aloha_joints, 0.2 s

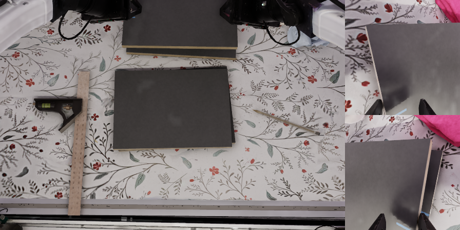R joints 27 124 93 -23 -16 29, 471 -112 76, 38 51 -77, 15 -86 -49, 40. L joints -26 130 103 -32 18 -25, 474 106 74, 30 -51 -81, -19 -86 47, 41. Camera -7 -1 875, 30 1 -95, 1 -100 -1
[-0.462, 2.266, 1.799, -0.554, 0.320, -0.430, 0.43, 0.473, 2.162, 1.615, -0.405, -0.283, 0.500, 0.42]

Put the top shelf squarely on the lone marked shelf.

[-0.478, 2.293, 1.821, -0.483, 0.440, -0.395, 0.43, 0.483, 2.171, 1.618, -0.359, -0.382, 0.488, 0.42]
